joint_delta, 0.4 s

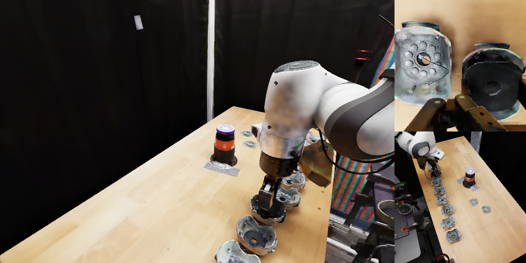R joints 31 19 -1 -137 0 156 25, 426 252 47, -2 -1 -100, -8 100 -1, 55. Camera 338 646 442, 57 -68 -46, -77 -64 0

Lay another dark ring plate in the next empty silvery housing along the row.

R500507501494502525505484
